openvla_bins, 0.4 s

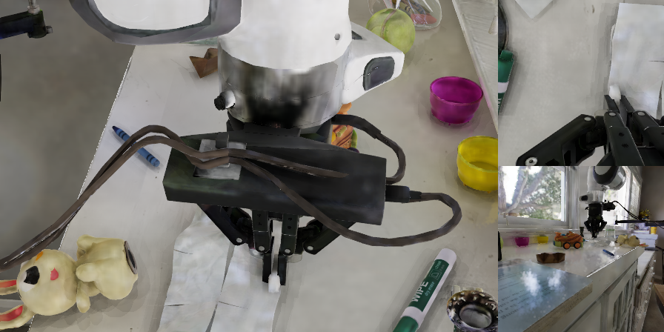R 23 84 621, 0 78 62, -99 -10 14, 9. Camera 487, 0 -78 -62

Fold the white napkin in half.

127 127 127 129 128 128 70
